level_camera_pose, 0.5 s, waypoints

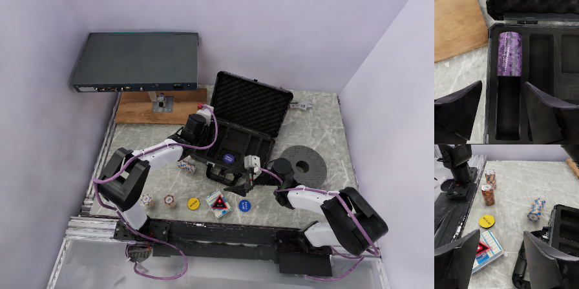R 51 802 266, -100 5 3, 3 0 100, 61. L -44 863 500, 27 60 76, 94 1 -35, 61. Camera 956, 2 89 46, 100 -2 0
R513700316400505503503500600061 L489716375527560576594501465061

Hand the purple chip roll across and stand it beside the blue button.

R513700316400505503503500600062 L491712378530555578593501463062
